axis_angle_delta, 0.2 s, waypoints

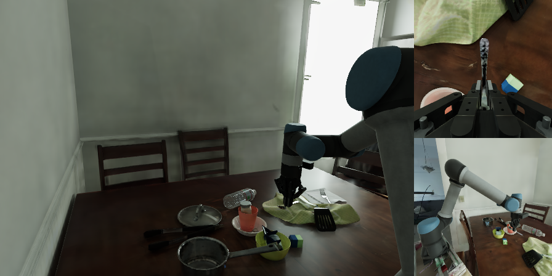R 523 -367 135, 0 0 -100, -98 21 0, 7. Camera 196 566 593, 60 -77 -22, -78 -62 2

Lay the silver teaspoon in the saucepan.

position: 0.1 -0.1 0.3; rotation: -0.74 -0.67 0.02 0.4; gripper: 0.0
